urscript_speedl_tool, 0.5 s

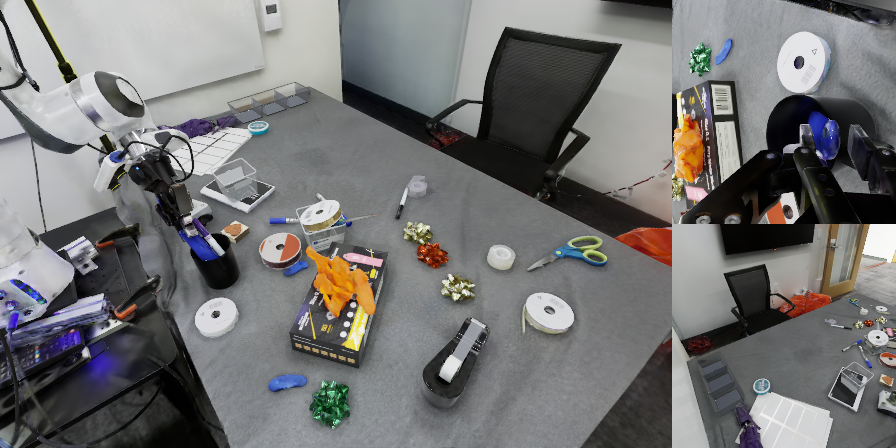R -338 487 540, 41 72 -56, -66 66 37, 31. Camera 616, -4 66 75, 100 5 0

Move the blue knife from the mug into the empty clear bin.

speedl(in_tool([0.001, 0.000, 0.000, 0.00, 0.00, 0.00]), a=5)
rq_move(162)
